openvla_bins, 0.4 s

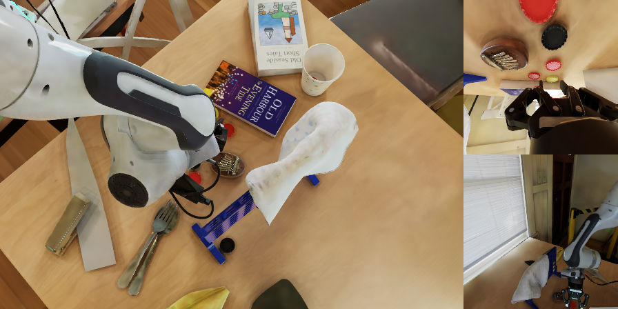R -49 -80 965, 32 -40 86, -89 -43 14, 49. Camera 941, 0 -26 -97

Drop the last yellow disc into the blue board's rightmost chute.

128 128 128 127 128 127 142
